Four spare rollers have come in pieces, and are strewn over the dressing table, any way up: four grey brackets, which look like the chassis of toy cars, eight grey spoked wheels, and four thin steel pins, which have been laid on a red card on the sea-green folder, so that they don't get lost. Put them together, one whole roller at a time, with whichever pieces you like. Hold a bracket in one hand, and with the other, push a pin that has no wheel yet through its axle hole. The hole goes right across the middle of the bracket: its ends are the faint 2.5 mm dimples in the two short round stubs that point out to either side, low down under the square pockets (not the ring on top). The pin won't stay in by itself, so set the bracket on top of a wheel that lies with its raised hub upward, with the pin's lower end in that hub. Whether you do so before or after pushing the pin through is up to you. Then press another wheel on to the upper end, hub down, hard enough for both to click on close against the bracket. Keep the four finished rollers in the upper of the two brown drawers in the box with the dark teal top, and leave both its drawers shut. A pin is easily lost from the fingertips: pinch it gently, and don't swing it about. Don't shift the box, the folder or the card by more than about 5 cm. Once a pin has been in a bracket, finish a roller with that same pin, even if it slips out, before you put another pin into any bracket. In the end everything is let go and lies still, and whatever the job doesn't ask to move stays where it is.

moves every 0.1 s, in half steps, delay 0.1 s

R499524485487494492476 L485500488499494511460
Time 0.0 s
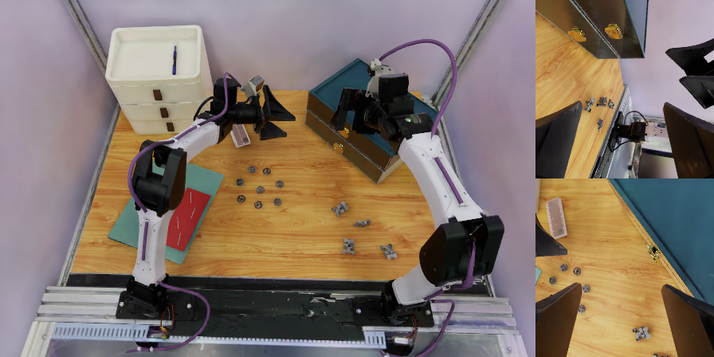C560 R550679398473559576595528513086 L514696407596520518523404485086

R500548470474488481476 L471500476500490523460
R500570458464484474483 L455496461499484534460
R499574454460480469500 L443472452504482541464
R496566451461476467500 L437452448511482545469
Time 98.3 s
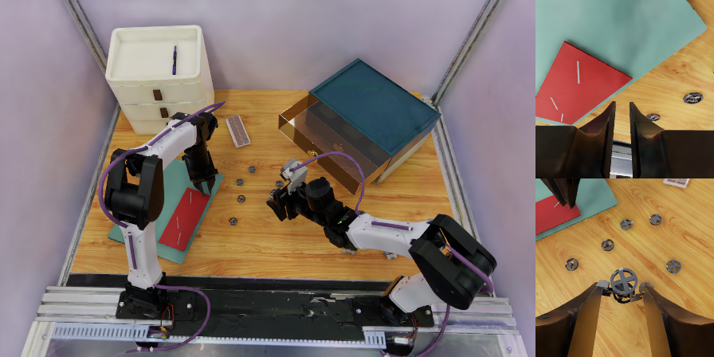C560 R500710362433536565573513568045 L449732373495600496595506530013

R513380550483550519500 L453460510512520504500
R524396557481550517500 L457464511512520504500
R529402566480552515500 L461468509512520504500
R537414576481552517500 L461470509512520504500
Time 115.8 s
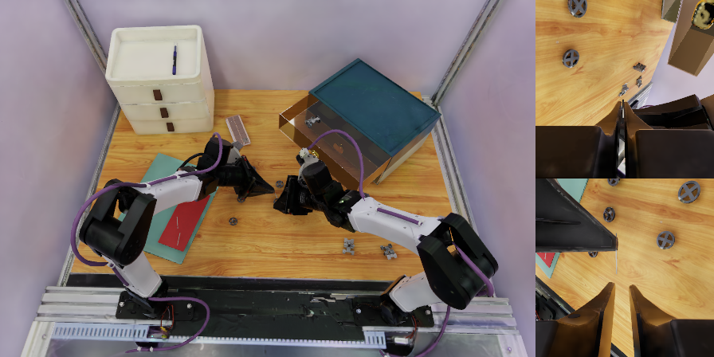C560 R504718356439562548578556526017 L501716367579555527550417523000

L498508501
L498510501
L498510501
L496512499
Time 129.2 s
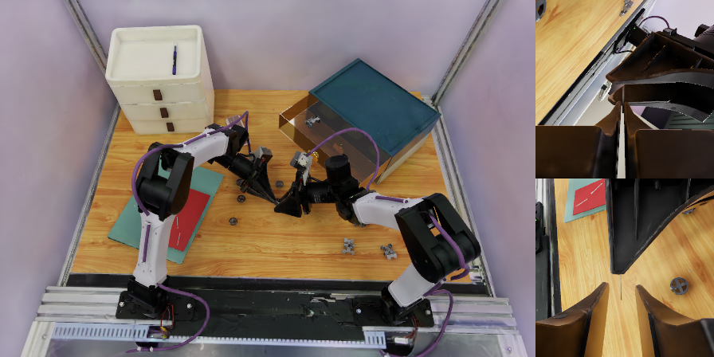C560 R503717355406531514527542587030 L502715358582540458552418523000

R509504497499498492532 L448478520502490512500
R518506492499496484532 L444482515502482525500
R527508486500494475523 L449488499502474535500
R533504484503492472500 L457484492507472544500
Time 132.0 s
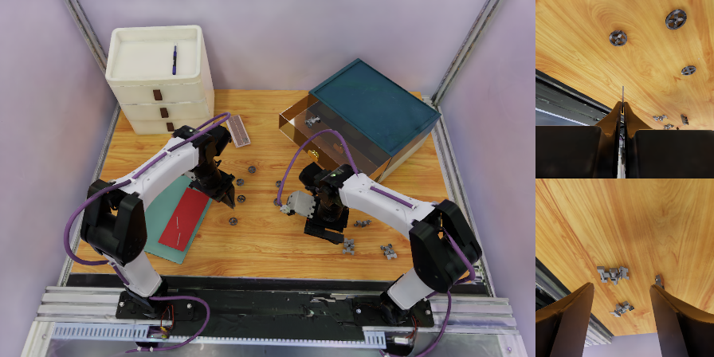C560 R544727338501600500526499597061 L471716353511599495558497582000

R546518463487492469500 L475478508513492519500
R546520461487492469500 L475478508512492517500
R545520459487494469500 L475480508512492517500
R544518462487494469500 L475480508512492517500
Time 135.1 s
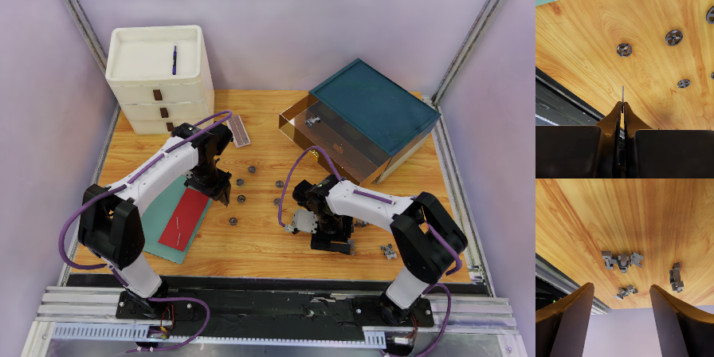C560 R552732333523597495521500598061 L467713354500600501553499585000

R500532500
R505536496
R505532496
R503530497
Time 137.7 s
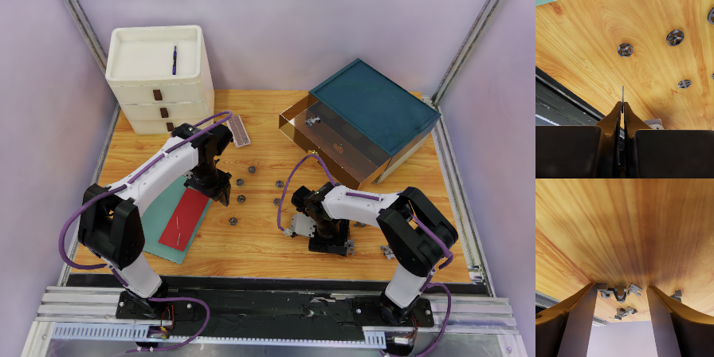C560 R551741333523597496520499598048 L467713354500600500553500585000

R504508494497498499488
R504506494497498499488
R504506494497498499488
R504506494497498499494
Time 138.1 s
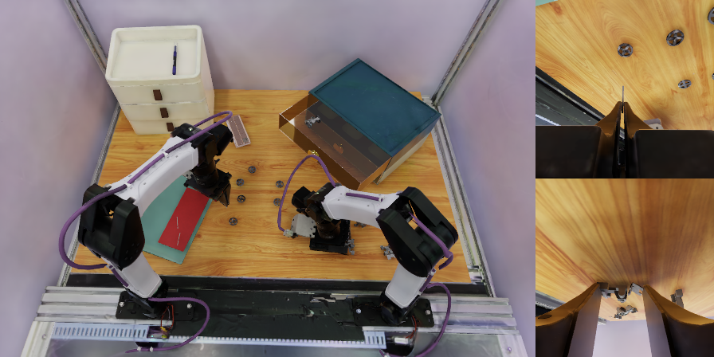C560 R552741333523597496520499598045 L467713354500600500553500585000

R504506494497498499494
R504486494497498499494
R504464494497498499504
R492426496499498503500
R481388500501498504500
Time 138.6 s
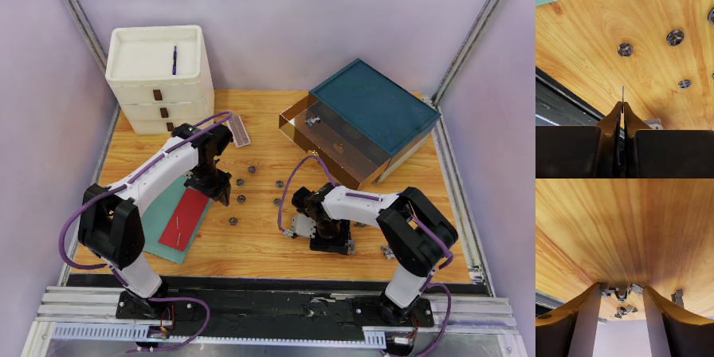C560 R553740332525597494520501598045 L467713354500600500553500585000

R451388511510502522500
R431410515515506537500
R426444506515510543500
R420464507514512548500
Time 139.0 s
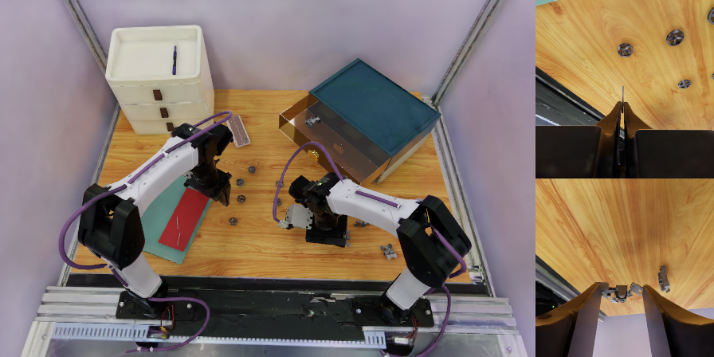C560 R545728334512599500520497598045 L467713354500600500553500585000

R404472516519512555500
R396472523523514560500
R394474524523514562500
R393476522522514562500
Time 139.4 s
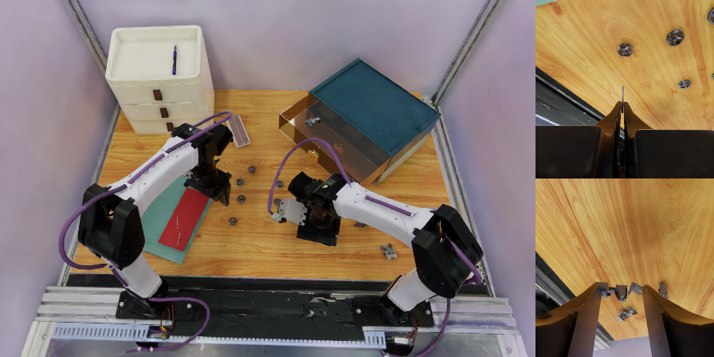C560 R535727336492599508525494597045 L467713354500600500553500585000

R391476523522514562500
R388472526522514564500
R385466529525514566500
R382462532526514569500
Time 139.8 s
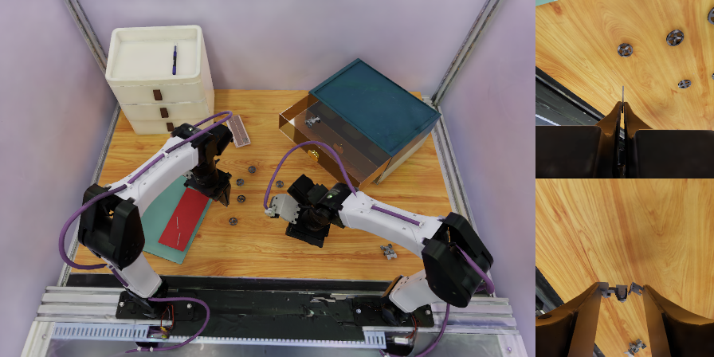C560 R524728337471594516531493595045 L467713354500600500553500585000

R381458535526514569500
R381454537526514569500
R382448539526514569500
R384442538528512569500
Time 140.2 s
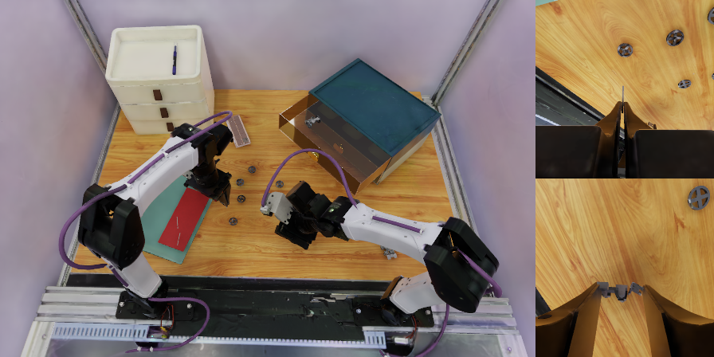C560 R512729339452584526538493592045 L467713354500600500553500585000

R388438537527512567500
R390434538527512567500
R393434539525512566500
R399438539523512562500
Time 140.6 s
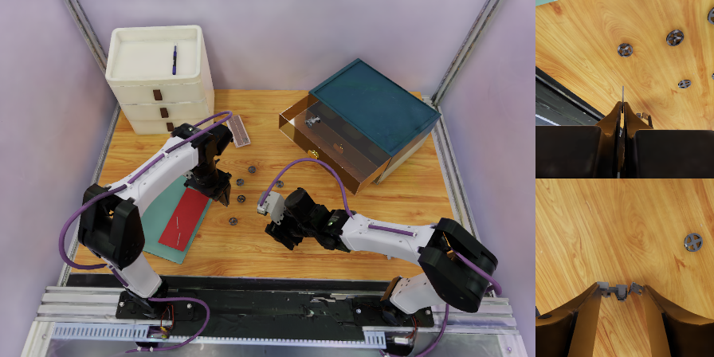C560 R501728341435568535543494590045 L467713354500600500553500585000

R405440537523512560500
R407436536525512559500
R409432536525512559500
R411428537525512559500
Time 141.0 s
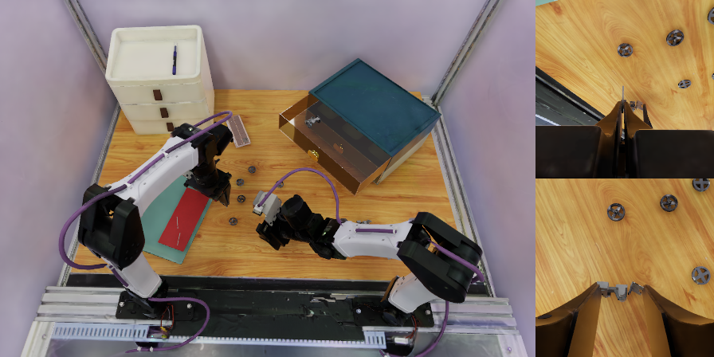C560 R491729343426554541546497589045 L467713354500600500553500585000

R416428538525512559500
R419430536525512559500
R421438540521510550500
R423442541516508541500
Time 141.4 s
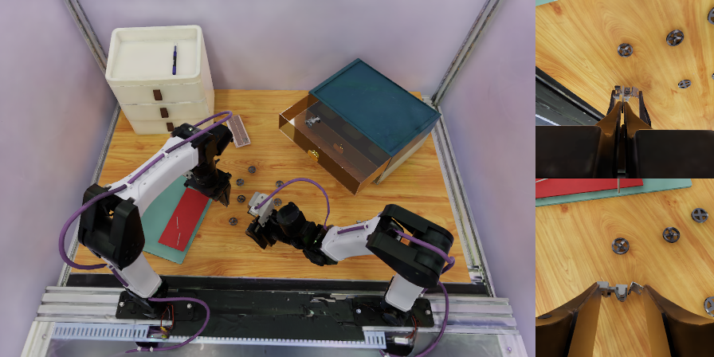C560 R482730345420539546550498587045 L467713354500600500553500585000

R435436537514506533500
R433428540513506531500
R435426537515504531500
R438436536512504528500
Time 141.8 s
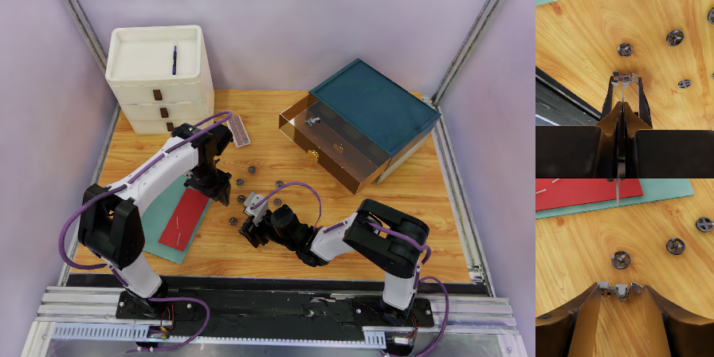C560 R477732349420535548551499586045 L467713354500600500553500585000

R445446532510502524500
R452444527510502522500
R452440527510502524500
R452442527510502524500
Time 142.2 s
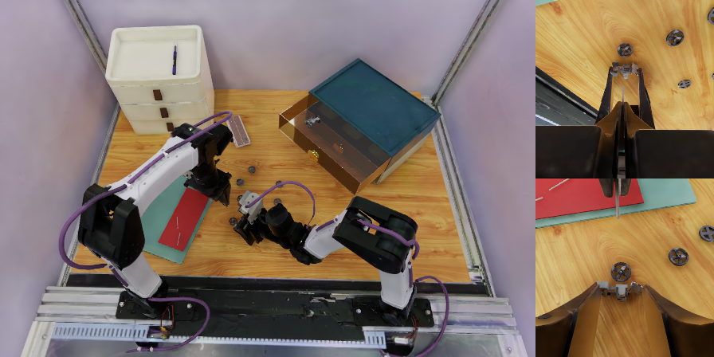C560 R475733350420535548551499586045 L467713354500600500553500585000

R452444527510502524500
R454446526510502522500
R459442523510502522500
R463442521509502520500
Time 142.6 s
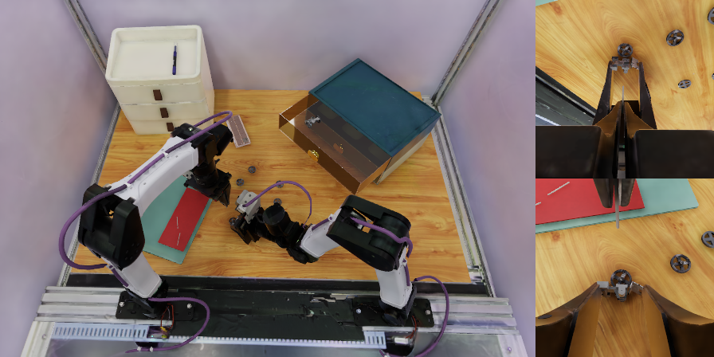C560 R473734351419534549551499586045 L467713354500600500553500585000

R466442518509502520500
R467442520509502520500
R468442517509502520500
R468442517509502520500
R472446516507502519500
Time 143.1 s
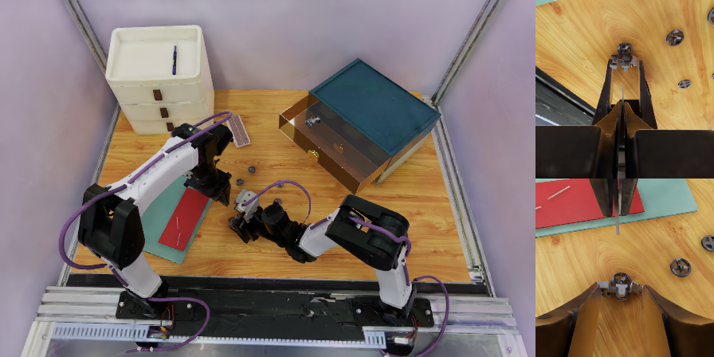C560 R471732352419531549552499586045 L467713354500600500553500585000

R481460511505502515500
R491478505503502508500
R498492501
hold
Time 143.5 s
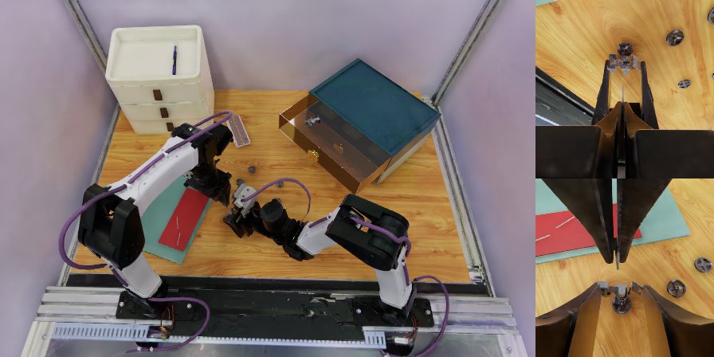C560 R468727354417524551552500585045 L467713354500600500553500585000

hold
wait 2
R500504500 L502512499
R500510500 L506526498
R500510500 L506524498
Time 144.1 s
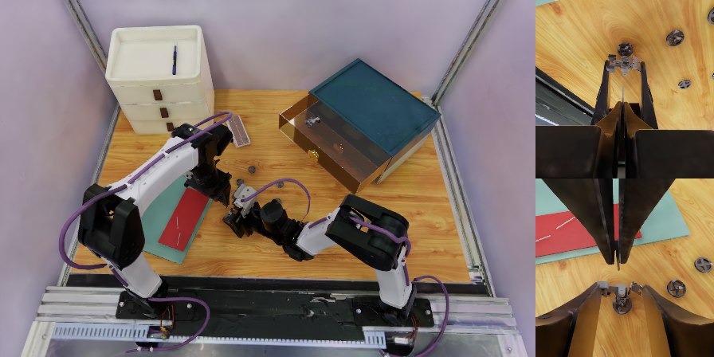C560 R468727354417524551553500585045 L467714354500600500553500585000

R500514500 L509526501
R500518500 L512524504504500501500
R502522499500500500500 L513528502
R502518499 L511520502
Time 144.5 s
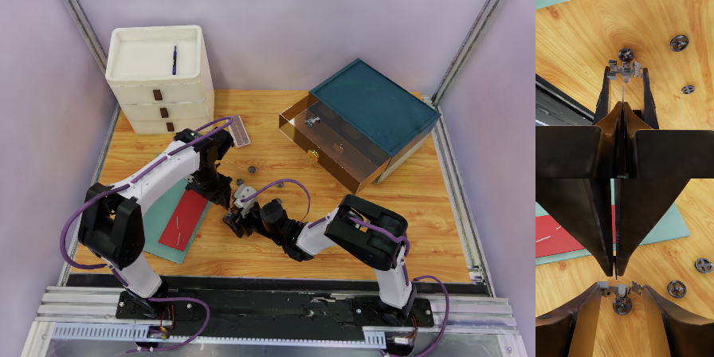C560 R468728354417524551553500585045 L468718353500600500553500585000

R502516499 L510518505
R503516497 L508518506
R503520497 L507522502
R505524496 L506524500
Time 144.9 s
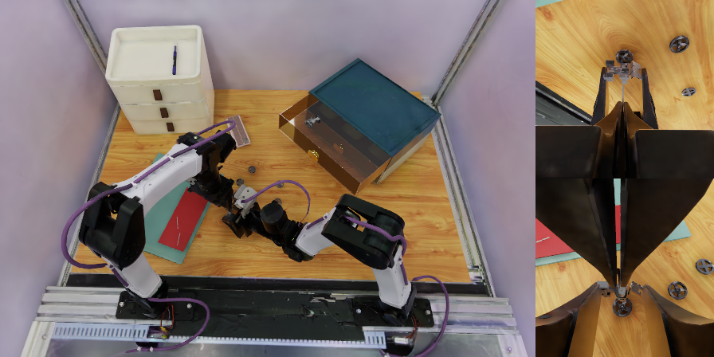C560 R468728354417522551553500585045 L469720353500600501553499585000

R505524496 L507522502
R505522496 L505516502
R505518496 L505510502
R505516496 L505506502
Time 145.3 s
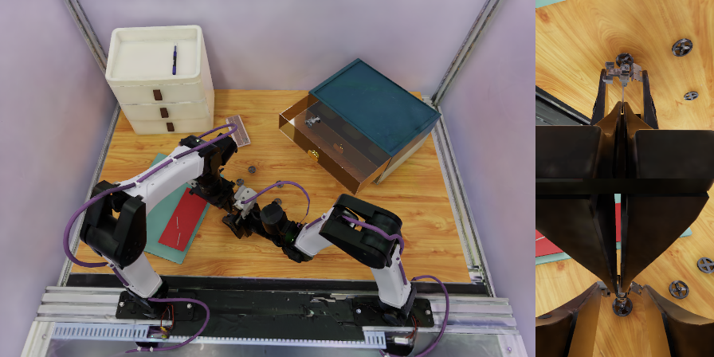C560 R468729354417523551553500585045 L469722353500600501553499585000

R505516496 L504506501
R505516496 L504506501
R505514496 L504506501
R505514496 L502506499
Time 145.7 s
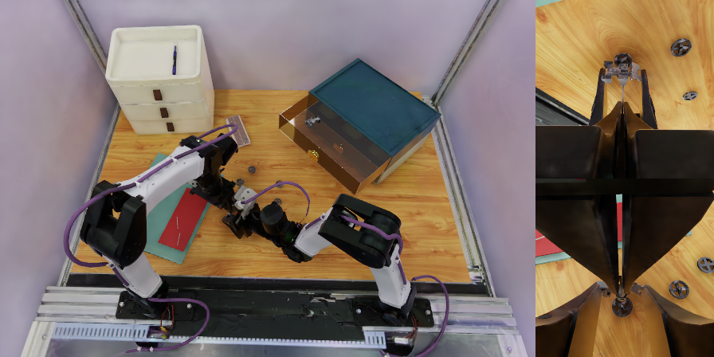C560 R468729354417522551553500585045 L469722353500600501553499585000

R505510496
R505510496
R505508496
R505508496
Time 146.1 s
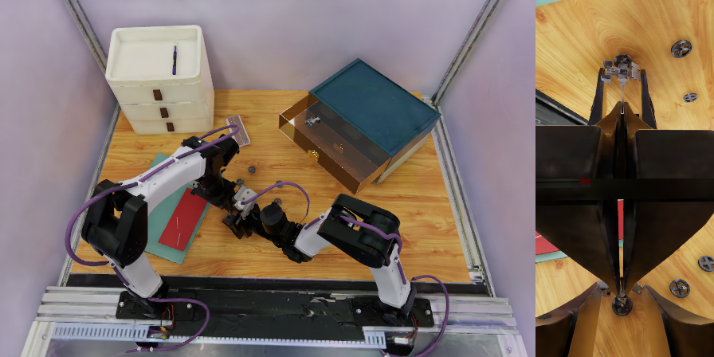C560 R468730354417523551553500585045 L469723353499600501553499585000

R503506497
hold
hold
hold
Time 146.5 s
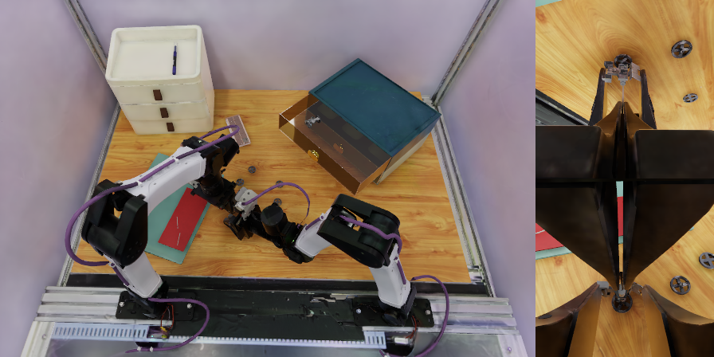C560 R468731354417524551553500585045 L469723353499600501553499585000

L500502500
L500506500
L502510499
L502512499
L503508501
L503504503
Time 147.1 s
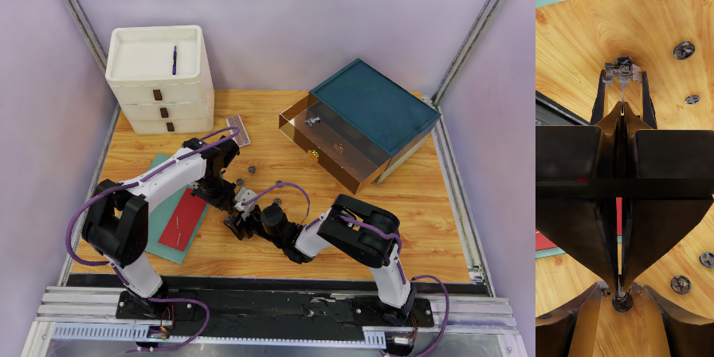C560 R468731354418524551553500585045 L469724353499600501553500585000

hold
R499496503
R499496503
R499496503
R499496503
R499494503
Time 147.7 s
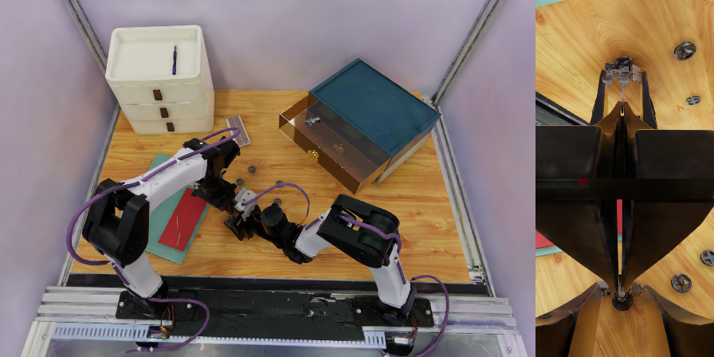C560 R469732354418525551553500585045 L469725353499600501553500585000

R499494503
R499494503
R499494503
R499494503
R499494503
R498494501 L501496502
R496494501 L501494502
R496494501 L503494501
R496494501 L501494502
R496494501 L501494502
R496494499 L501494502
R496494499 L501494502
R496494499 L501494502
R496494499 L501494502
R496494499 L501496502
R497496499
hold
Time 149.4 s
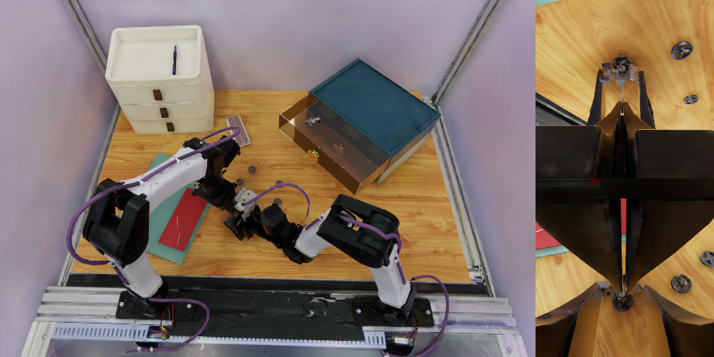C560 R468731353417524551553500585045 L470724353499600501553499585000

hold
hold
R501498502 L497498497
R503498503 L494500496
R503498503 L495500498
R503498503 L497500497
R506500504 L496500495
R504498505 L496500495
R504500505 L496500495
R504500505 L496500495
R503500503 L496500495
L496500495
L496500495
L496500495
L499500496
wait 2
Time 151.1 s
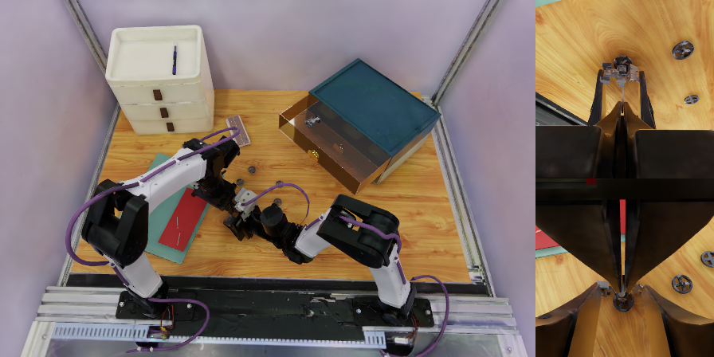C560 R468731353417524551553500585045 L470724353500600502553499585000

hold
L497498499
L495498498
L495498498
L497498499
L498498501
hold
